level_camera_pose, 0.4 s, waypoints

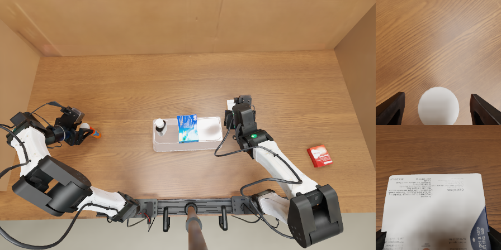R 203 781 318, 5 70 71, 100 -3 -4, 71. L -419 780 254, 35 80 49, 82 -1 -58, 61. Camera 912, 0 95 32, 100 0 0
R551695329505570571600497496071 L395695313535580549582499442061

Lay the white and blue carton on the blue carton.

R513678319500564577600499501068 L396696314536580548582498443060
